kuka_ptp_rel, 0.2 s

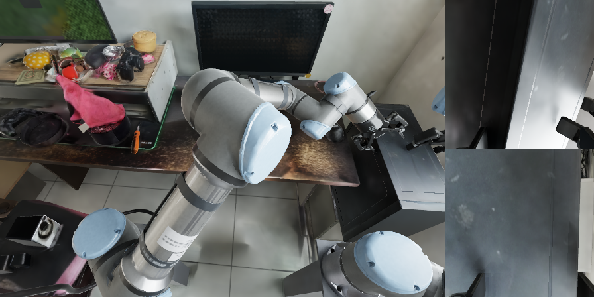R joints -119 -98 -119 -57 109 -31, 375 -586 102, 10 31 -94, 3 -95 -31, 88. L joints -134 -139 -74 -26 49 -64, 384 -487 119, -17 -74 -65, 20 -67 71, 88. Camera -111 -1 748, 57 9 -82, 10 -99 -4

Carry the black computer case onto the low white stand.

R: PTP_REL {A1 -0.05, A2 0.09, A3 0.09, A4 -0.23, A5 -0.01, A6 -0.05}
L: PTP_REL {A1 0.21, A2 0.22, A3 -0.29, A4 -0.09, A5 -0.16, A6 0.34}
